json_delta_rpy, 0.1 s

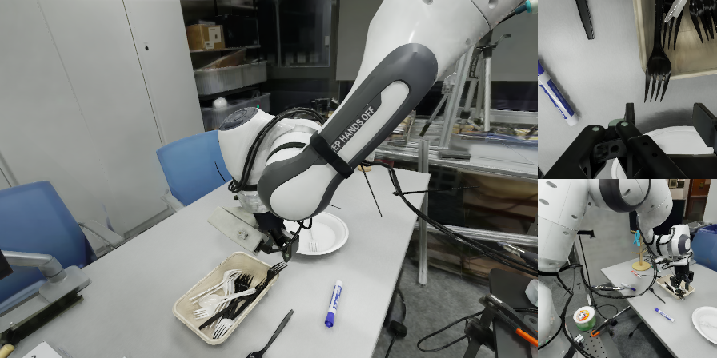R 633 9 107, -2 -23 -97, 98 -20 3, 57. Camera 365 404 535, 52 -73 -44, -83 -55 -7

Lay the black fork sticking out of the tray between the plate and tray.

{"arm": {"position": {"x": 0.0, "y": 0.4, "z": -0.2}}}
